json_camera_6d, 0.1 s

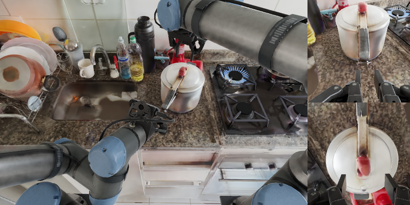R 123 -185 771, 2 60 80, -90 -34 28, 58. L 11 48 687, 37 -24 90, 90 33 -29, 21. Camera 761, -1 -64 -77
{"right": {"position": [0.123, -0.185, 0.771], "rotation": [-0.440, 0.724, -0.531, -0.898, -0.341, 0.278], "gripper": 0.058}, "left": {"position": [0.011, 0.048, 0.687], "rotation": [0.226, -0.913, -0.339, 0.900, 0.329, -0.286], "gripper": 0.021}}

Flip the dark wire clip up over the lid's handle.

{"right": {"position": [0.122, -0.188, 0.769], "rotation": [-0.439, 0.726, -0.529, -0.898, -0.342, 0.276], "gripper": 0.058}, "left": {"position": [0.011, 0.048, 0.687], "rotation": [0.227, -0.913, -0.339, 0.900, 0.330, -0.287], "gripper": 0.021}}
